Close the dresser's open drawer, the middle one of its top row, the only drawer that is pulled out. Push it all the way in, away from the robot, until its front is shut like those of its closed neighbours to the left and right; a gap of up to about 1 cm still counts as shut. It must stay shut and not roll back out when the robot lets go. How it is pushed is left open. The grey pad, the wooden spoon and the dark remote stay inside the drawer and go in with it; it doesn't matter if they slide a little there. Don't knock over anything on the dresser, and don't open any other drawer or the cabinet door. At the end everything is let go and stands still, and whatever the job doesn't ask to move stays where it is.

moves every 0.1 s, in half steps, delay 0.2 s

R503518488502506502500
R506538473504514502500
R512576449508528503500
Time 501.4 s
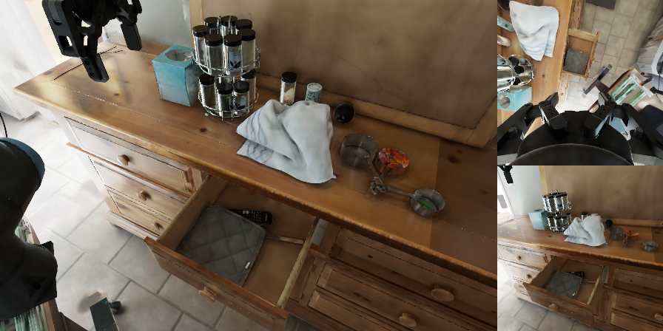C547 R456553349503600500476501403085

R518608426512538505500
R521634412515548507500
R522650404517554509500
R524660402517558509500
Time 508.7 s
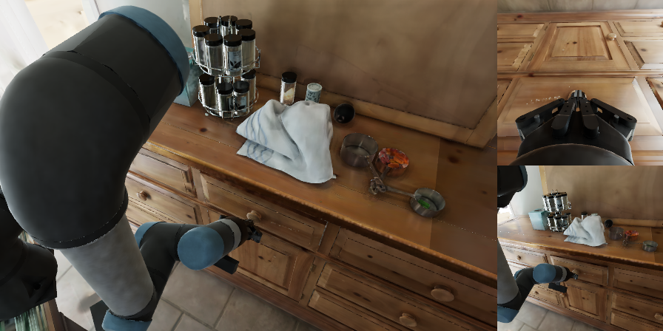C547 R503679362532571563411499546002

R501500514
R503500514
R503500514
R503500514
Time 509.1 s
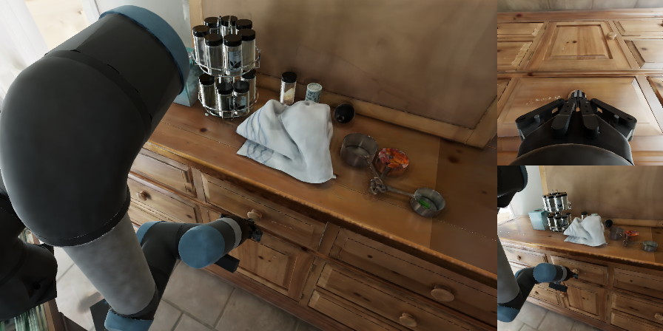C547 R503679363532571563411499546002

R503500514
R503498514
R501498514
R501498514
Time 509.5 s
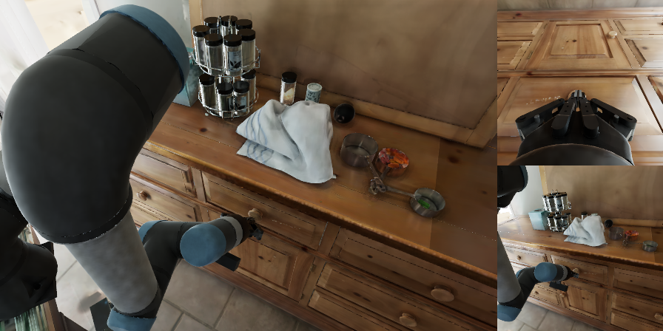C547 R504679364532571563411499546002

R501500514
R503500514
R500500500
hold
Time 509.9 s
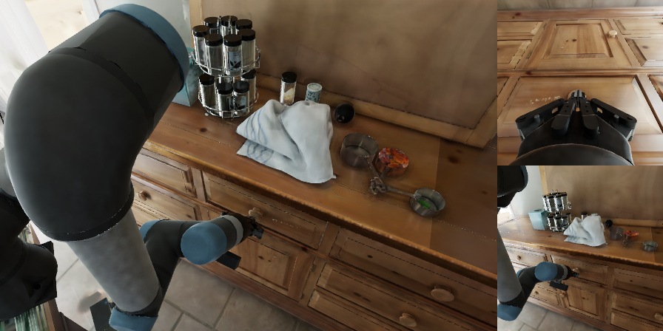C547 R504679364532571563411499546002

R498500498
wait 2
R493498485500500500540
R485496471500500500540
R471486444500500500540
R459474421500500500540
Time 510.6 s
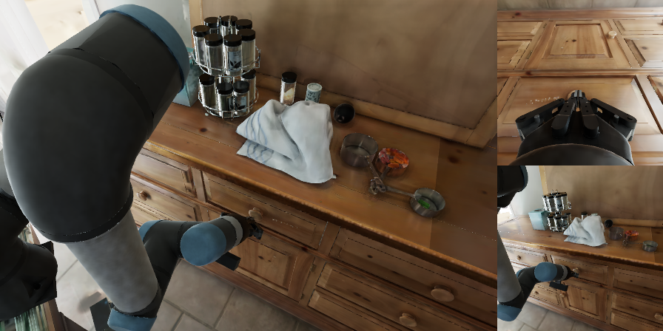C547 R503679364532571563411499546002

R454456408500500500540
R449442400500500500540
R454436412500500500540
R459434423500500500540
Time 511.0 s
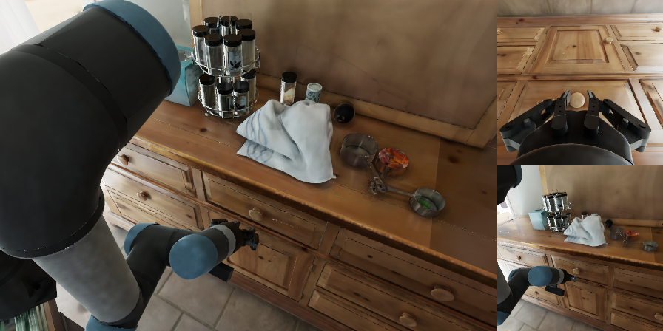C547 R499677355532571563411499546039

R471450448500500498540
R483466467500500498529
R490480483500500498515
R497488490500502500506
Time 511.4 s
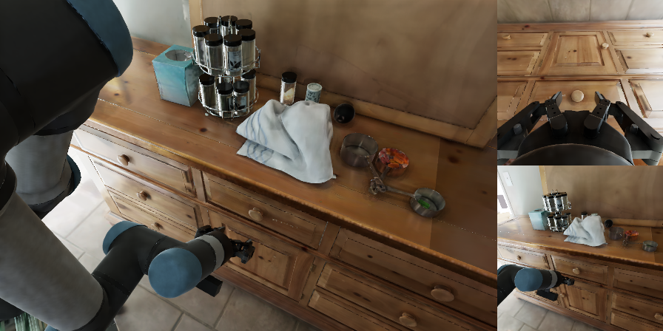C547 R494670346531571563411499546075

R500492496
R500496498
hold
hold
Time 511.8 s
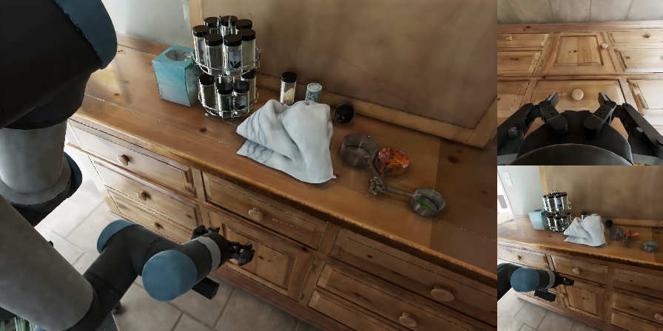C547 R493668344532571563411499546085

hold
hold
hold
hold
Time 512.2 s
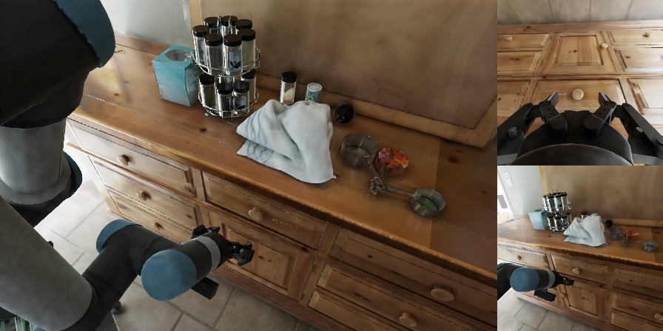C547 R493668344532571563412499547085

hold
hold
hold
hold
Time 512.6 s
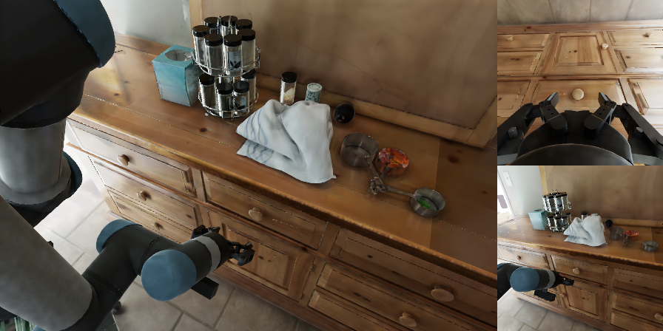C547 R493668344532571563412499547085

hold
hold
hold
hold
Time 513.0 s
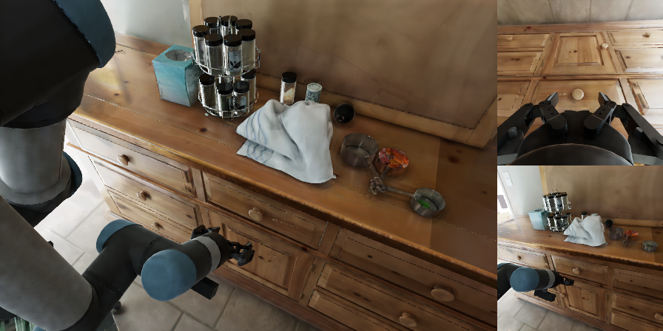C547 R493668344532571563412499547085

done
